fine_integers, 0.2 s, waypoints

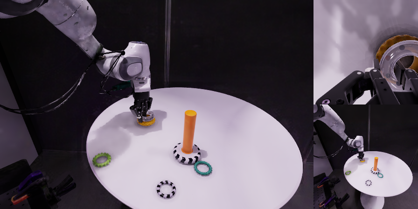R 656 107 37, -1 -1 -100, 98 18 -1, 24. Camera 186 -479 525, 61 63 -48, 72 -70 0
65579,10736,3746,-20121,-24119,284,2390

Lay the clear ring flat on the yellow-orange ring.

65490,10783,3510,-20167,-24088,93,762
